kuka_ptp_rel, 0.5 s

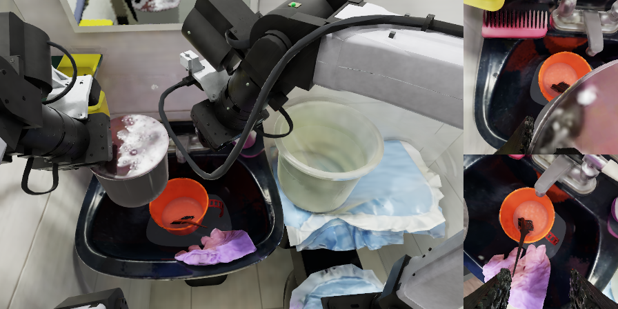R joints 47 91 87 -59 2 12, 264 52 318, 33 32 -89, 59 -81 -7, 44. L joints 6 59 62 -63 6 1, 244 239 313, 49 -5 -87, 3 -100 7, 12. Camera -52 52 667, 61 -6 -79, -8 -100 1

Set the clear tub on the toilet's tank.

R: PTP_REL {A1 6.16, A2 9.34, A3 19.39, A4 -8.15, A5 6.74, A6 15.66}
R: GRIP(44.3)
L: GRIP(0.0)
